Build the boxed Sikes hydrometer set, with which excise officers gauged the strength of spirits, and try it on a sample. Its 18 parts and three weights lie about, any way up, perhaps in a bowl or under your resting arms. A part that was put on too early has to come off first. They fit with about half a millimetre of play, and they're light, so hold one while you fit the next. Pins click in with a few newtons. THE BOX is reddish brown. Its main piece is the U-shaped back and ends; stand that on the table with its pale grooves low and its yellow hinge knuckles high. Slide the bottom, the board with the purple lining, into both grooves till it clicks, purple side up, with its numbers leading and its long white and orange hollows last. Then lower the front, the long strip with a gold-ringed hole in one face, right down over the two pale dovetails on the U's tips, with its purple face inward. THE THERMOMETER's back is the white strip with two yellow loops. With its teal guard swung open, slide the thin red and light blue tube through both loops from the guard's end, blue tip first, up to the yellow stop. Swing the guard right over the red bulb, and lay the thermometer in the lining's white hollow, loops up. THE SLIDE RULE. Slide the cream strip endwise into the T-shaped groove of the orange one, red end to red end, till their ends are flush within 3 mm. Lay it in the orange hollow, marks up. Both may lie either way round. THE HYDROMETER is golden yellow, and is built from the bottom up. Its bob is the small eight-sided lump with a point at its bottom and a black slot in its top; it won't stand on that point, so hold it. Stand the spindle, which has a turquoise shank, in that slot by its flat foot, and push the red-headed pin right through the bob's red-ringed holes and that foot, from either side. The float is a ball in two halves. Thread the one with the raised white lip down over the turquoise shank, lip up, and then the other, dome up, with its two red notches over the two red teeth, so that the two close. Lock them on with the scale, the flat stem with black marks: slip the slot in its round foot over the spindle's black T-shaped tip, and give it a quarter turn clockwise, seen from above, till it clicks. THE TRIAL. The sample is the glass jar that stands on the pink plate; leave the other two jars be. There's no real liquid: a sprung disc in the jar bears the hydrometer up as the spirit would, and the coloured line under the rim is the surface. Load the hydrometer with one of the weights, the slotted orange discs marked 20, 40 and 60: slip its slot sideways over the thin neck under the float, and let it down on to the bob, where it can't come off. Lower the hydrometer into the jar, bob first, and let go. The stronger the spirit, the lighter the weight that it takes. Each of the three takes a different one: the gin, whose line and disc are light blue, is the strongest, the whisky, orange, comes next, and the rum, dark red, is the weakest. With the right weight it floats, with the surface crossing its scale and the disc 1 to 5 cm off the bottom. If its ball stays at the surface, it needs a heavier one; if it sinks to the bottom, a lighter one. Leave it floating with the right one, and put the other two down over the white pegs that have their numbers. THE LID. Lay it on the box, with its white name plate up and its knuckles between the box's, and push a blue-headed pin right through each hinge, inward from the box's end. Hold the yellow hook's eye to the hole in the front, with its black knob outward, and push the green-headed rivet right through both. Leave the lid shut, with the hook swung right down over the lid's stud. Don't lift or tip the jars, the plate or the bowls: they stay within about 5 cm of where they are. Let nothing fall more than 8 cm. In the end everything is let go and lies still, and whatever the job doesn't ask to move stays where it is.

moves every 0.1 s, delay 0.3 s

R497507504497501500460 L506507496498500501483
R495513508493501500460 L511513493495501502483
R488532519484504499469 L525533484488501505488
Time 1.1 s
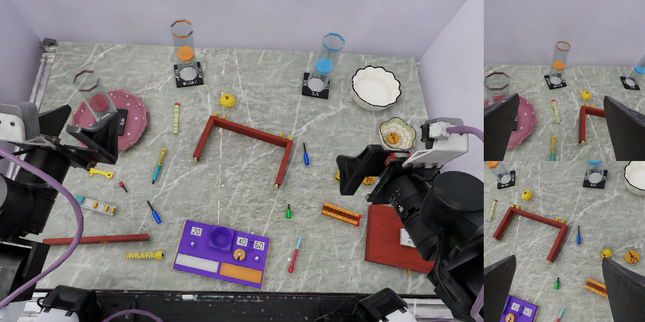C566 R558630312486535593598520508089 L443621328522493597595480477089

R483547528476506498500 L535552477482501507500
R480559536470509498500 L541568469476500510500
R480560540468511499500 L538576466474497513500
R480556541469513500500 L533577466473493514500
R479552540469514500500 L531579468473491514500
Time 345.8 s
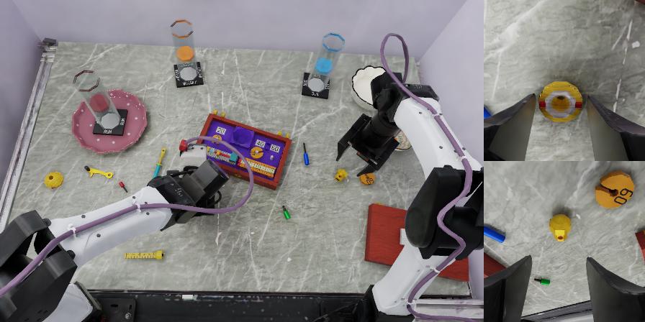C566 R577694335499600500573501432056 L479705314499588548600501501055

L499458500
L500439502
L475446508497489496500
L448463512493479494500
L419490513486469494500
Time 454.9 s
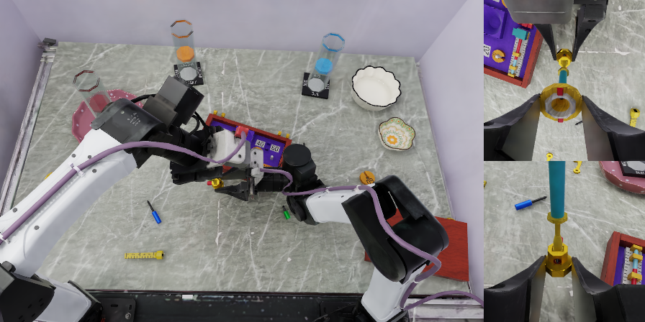C566 R493690320401512504503492600025 L489664319555583507499509400043

L502507497502500498490
L502510497
L502511497
L501508498
L501507499
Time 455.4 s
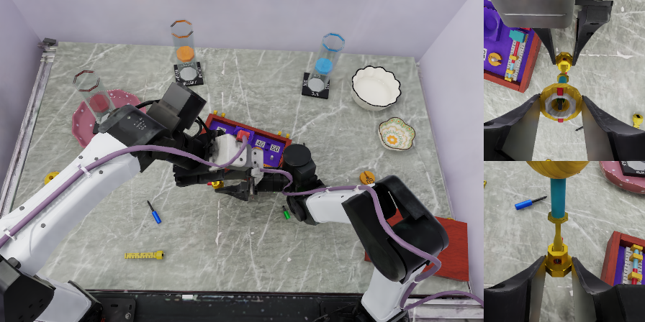C566 R493690320401513504503492600025 L490668319555583507499508400043

L500507499
L500509498
L500509498
L500509498
L501510498
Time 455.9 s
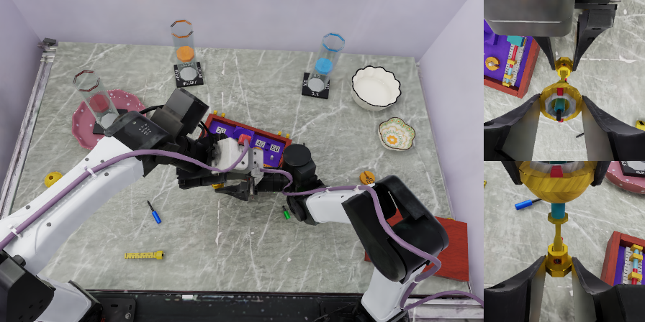C566 R493690320401513504503492600025 L492671320556583507499509400043

L500508498
L499506498
L499504498
L499504498
L499504498
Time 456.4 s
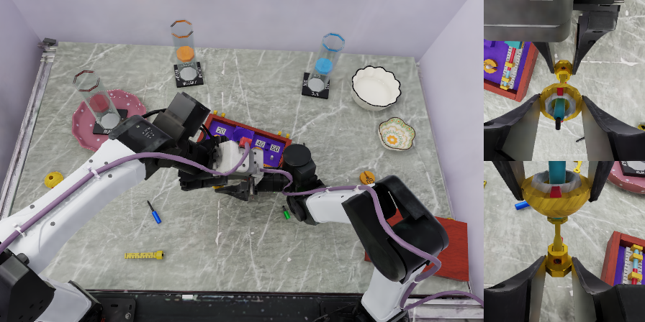C566 R493690320401513504503492600025 L492673320556582507499509400043

L499503498
L498501499
L498501499
L498501499
L498501499
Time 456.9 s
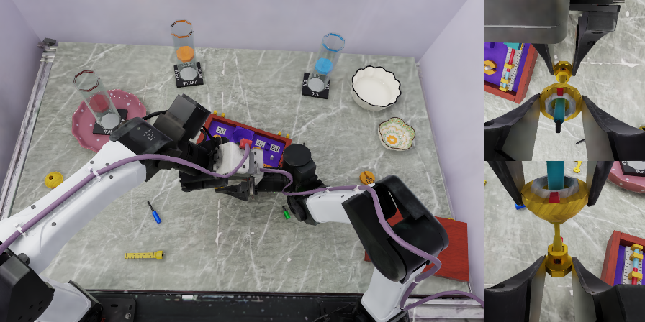C566 R493690320401513504503492600025 L492674319557582508499510400043

L498501499
L498500499
L498500499
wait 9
L500500499500500500520
L500500499500500500520
L500500500500500500518
hold
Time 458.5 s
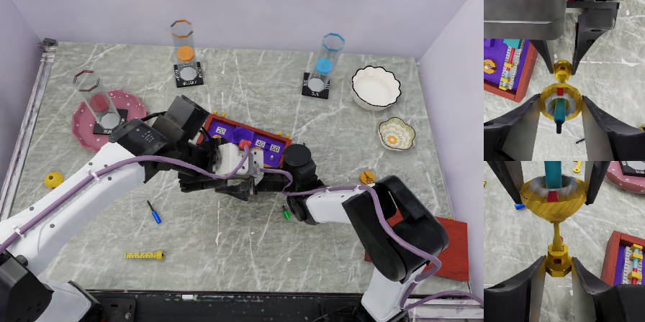C566 R493690320401513504503492600025 L492674319556582508500510400044

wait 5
L497491501
L493482501
L477475501499493499500
L463468503499486499500
L439482506497472499500
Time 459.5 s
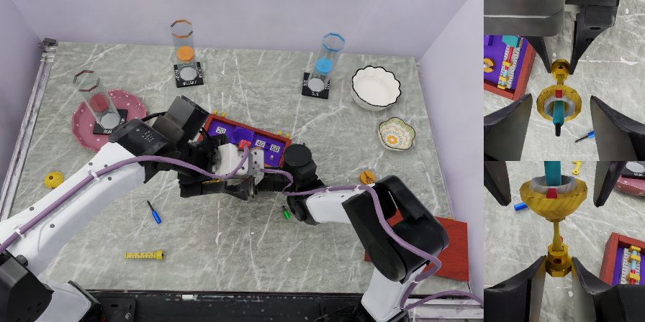C566 R493690321401512504503491600025 L491674318555583507500509400062

L422500508494461500500
L411521506491454502500
L409532507489451503500
L412532512490450503507
L412529515493450502508
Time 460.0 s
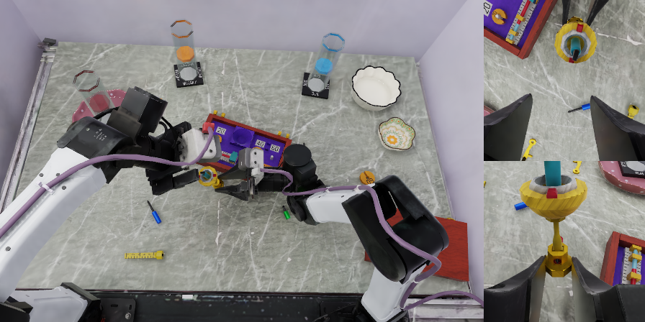C566 R493690320401512504503491600025 L469670320551583521531505405062

L411527516494449502506
L410527515494450502500
L410526515494450503500
L409530515494450503500
L411533513492451503500
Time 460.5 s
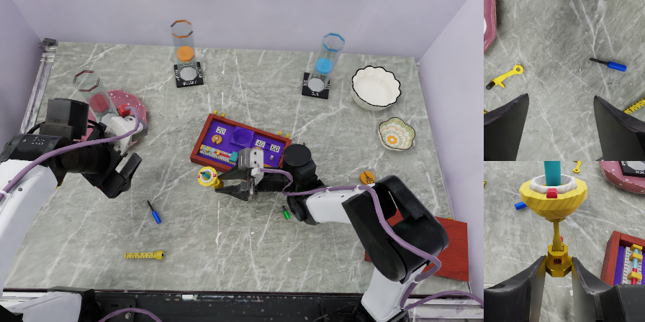C566 R493690320401513504503492600025 L434681323528589536582497442069

L413532511493453503500
L429524511495462503500
L442514514498469504500
L459504516501479504500
L470500515502485504500
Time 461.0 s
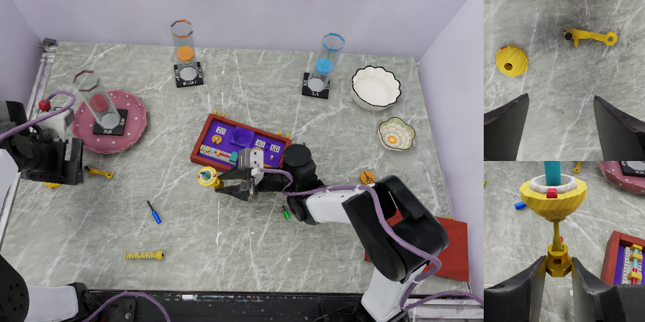C566 R493690320401513504503492600025 L402694325504594533600496498069

L480500511502490503500
L485500509502493502500
L488499509502495502500
L488499508502496502500
L489499508501497502500
